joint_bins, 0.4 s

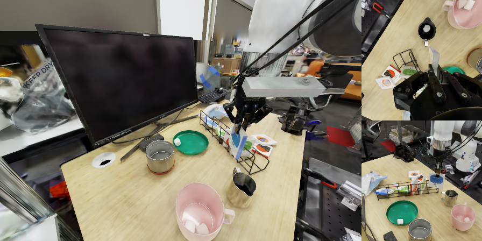R joints 14 -10 5 -140 -1 131 66, 440 145 220, 1 -3 -100, 76 65 -1, 14. Camera 356 515 444, 58 -63 -51, -73 -68 1

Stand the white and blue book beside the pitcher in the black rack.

125 101 114 105 124 125 78 1
